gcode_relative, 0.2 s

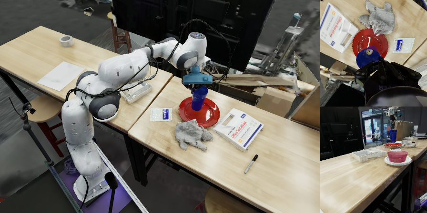R 630 -115 193, 5 -5 -100, -69 72 -7, 5. Camera -23 -547 959, 44 47 -76, 73 -68 0

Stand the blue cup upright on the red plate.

G91 G1 X2.0 Y-4.2 Z-5.1 A-0.2 B-0.2 C-0.7 S0.0
